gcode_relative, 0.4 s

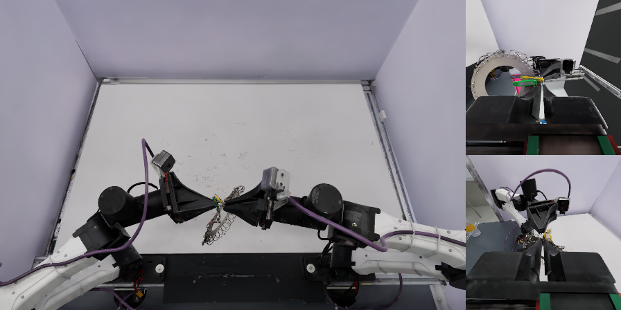R 71 13 336, 19 98 3, 98 -19 1, 2. L 78 57 339, 28 -95 13, -1 13 99, 3. Camera -172 9 946, 52 0 -86, -1 -100 0

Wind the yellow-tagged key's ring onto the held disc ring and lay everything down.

T1 G91 G1 X-0.3 Y-0.6 Z-0.2 A-0.1 B0.0 C0.0 S0.0
T2 G91 G1 X-0.1 Y-0.2 Z-0.4 A0.2 B0.2 C-0.1 S0.0
